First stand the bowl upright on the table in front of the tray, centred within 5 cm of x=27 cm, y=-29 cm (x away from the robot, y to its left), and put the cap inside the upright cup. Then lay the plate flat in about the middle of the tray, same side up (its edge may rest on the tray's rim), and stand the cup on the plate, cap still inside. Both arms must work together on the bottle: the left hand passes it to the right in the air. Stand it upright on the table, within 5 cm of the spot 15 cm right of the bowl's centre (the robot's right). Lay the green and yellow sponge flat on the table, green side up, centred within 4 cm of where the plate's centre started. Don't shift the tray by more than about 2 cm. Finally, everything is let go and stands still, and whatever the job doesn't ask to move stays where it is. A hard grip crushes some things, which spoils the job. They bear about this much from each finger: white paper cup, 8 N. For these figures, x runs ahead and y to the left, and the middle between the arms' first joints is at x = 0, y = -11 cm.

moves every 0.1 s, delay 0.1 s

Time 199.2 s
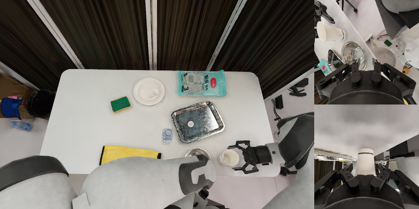C567 R586712269407537492509500400085e589584256 L538713254531588535444547432042e462566230

R518500505500500498500 L466469499504495501500
R517501505500500498500 L459478505504495501500
R518501505500501497500 L452484509503493501500
R516501504 L460490509501494500500
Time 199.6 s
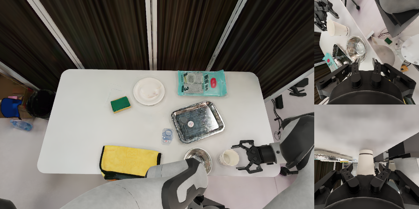C567 R590711270409540492509500400085e589584255 L529704253530587540447550431042e454560217

R518499505499501497500 L459490510501494500500
R520496506499501497500 L459489511501494499500
R523494508500501496500 L455488512501493499500
R520494507500501497500 L463489510501494499500
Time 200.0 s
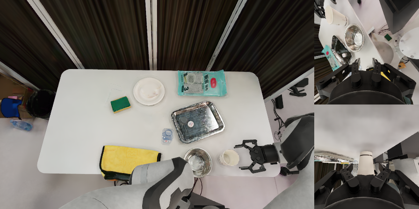C567 R594711270410544492508500400085e589583255 L517702256527586542451550429042e449558210

R517486511500501495500 L462487511501494499500
R514479514500501494500 L460486511502495499500
R512472517500501493500 L456486512502494499500
R509474515500501494500 L463488510502495499500
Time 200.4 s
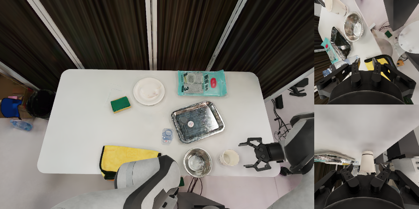C567 R598708273413548493507500400085e588580252 L505699259525586545455551427042e443557203

R506472516500500493500 L464487513502494498500
R503472516500501492500 L464487517502493498500
R500471517500501491500 L460486521502492498500
R499476513500501493500 L468489518501494498500
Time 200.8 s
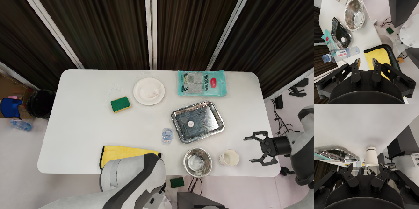C567 R601699278416555494507500400085e585574246 L494697263523585548459553426042e438557198

R492479514500501492463 L473490525501494498540
R486482516500501491463 L478491532501493498540e497499507
R481484519500501490464 L480493539501492498540e501499516
R483487515499501492480 L486494535501494499528
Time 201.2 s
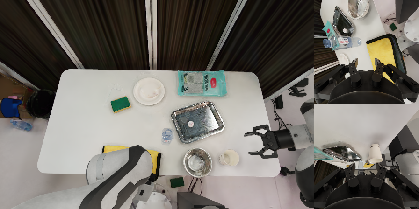C567 R599693283422562495506500400061e580568239 L484695270520583551465555424063e435557196

R479491515500501492494 L493497540500494499516
R477496515500501492500 L498502544500494499500
R473500517500501492500 L500505551499494499500
R476501514499501493500 L501509545498495500500
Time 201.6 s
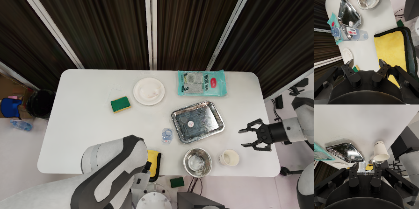C567 R593691289427568496506500400048e576564233 L481691280519581555471558424084e435556198

R474501515500502493500 L501512549498495501500
R473502516500502493500 L501514551498495501500
R471502519500502493500 L501514556499494501500
R475500516500502495500 L501513548499495501500
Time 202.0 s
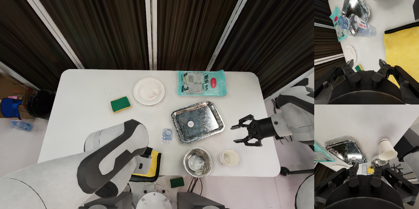C567 R586692294433574495506499400048e573562229 L482690292517581557475559423084e438556207

R473500518501503494500 L501514550499494501500
R473501519501503494500 L501513552499494501500
R470501521501504493500 L501512556500493501500
R473500518501503495500 L500512549499495501500
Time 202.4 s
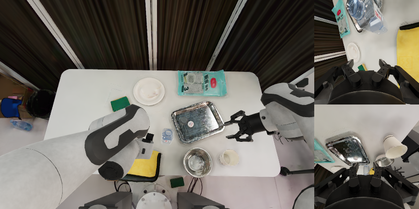C567 R579693298439579495506498400048e570561227 L482691304514580558480560423084e440558217

R472501519501504495500 L500513550499495502500
R471502520501504495500 L500514552499495502500
R469504522502504494500 L500513556500494502500
R473503519501504496500 L500513548500495502500
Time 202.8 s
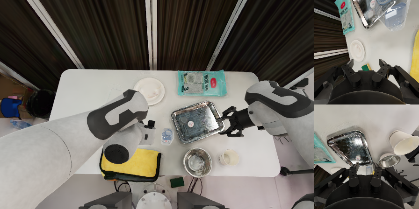C567 R571693303446584496505498400048e567560226 L483691316512579560485561422084e442560225

R472507518501504495500 L501518549500495502500
R473512517501504495500 L502522550500495502500
R471516518501504493500 L504524555500494502500
R476515514501504495500 L503523547500495502500
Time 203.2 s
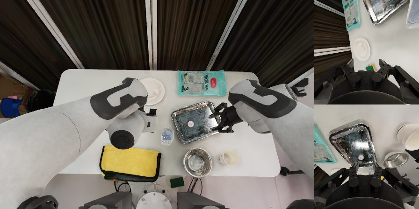C567 R564695308452588497504499400048e565560226 L483692328509578562490563423084e444563233

R478522512500504495500 L506531544500495502500
R482527510500504495500 L508536540500494502500
R485531509499503494500 L510539537500494501500
R486532508499503495500 L513538534500494501500
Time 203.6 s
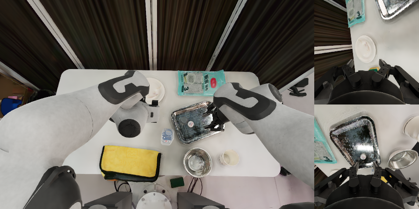C567 R557699311458591500503501400048e562561227 L484697339505577563494563423084e447567242

R489527508498503496500 L513532527500496501500
R491524507498503497500 L513528522500496501500
R494521506498503498500 L512525519500496501500
R494519507499503499500 L511523516501496501500
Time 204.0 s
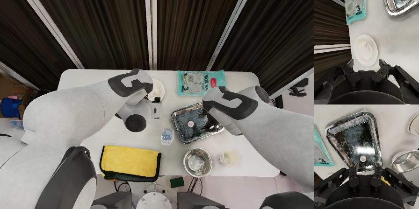C567 R555704311463593499503501400048e560562231 L486704344503578563497563423084e450572249

R495518506499503499500 L511521514501497501500
R495517506499503499500 L510521513
R494517505499503499500 L510520513
R494517505499503500500 L509520513501498501500
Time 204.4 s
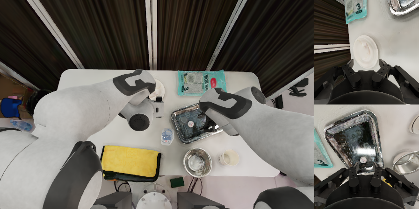C567 R554706311465594500503501400048e559563233 L488707346502577563499563423084e451574252

R494517505499503500500 L509520513501497501500
R495515504498503500500 L508518511
R496514504 L507516510
R496512505 L506514509
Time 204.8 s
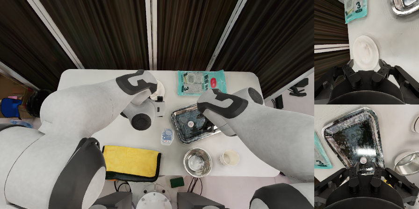C567 R553708311466594500502501400048e558563234 L489709347502577564500564423084e452576254

R496511505 L506512508
R496511506 L505511508
R496511506 L505511507
R497510506 L505511506
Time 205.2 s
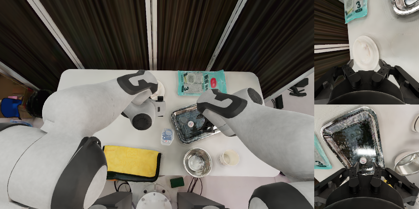C567 R553709311466594500502500400048e558563235 L489709348501577564500564423084e452577255

R498507506 L503509504
R500504506 L501506503
R500501504 L498501502
R501498502 L496497501
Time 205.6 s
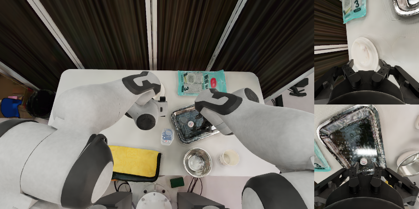C567 R552711312466594499500499400048e557565238 L491713349500577564500564423084e454579257

R500497500 L497496500
R500497498 L498496499
R500497498 L500496498
R500497498 L501496497
